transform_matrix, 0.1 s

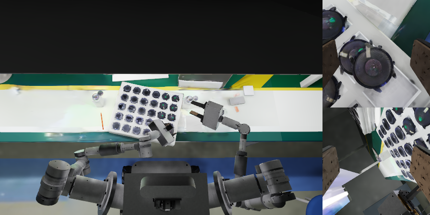R 414 -172 200, 49 82 -30, -52 0 -85, 64. L 309 -48 105, 33 -48 -81, -83 -56 -1, 63. Camera 13 31 1369, 32 -2 -95, 0 -100 2
right matrix: 0.699 -0.524 0.486 0.414 -0.572 -0.002 0.820 -0.172 -0.429 -0.852 -0.301 0.200; gripper: 0.064
left matrix: 0.448 -0.830 0.332 0.309 -0.676 -0.558 -0.481 -0.048 0.585 -0.009 -0.811 0.105; gripper: 0.063

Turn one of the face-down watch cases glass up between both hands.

right matrix: 0.700 -0.524 0.485 0.414 -0.571 -0.003 0.821 -0.172 -0.428 -0.852 -0.301 0.200
left matrix: 0.406 -0.828 0.387 0.309 -0.676 -0.557 -0.482 -0.046 0.615 -0.067 -0.786 0.101; gripper: 0.059
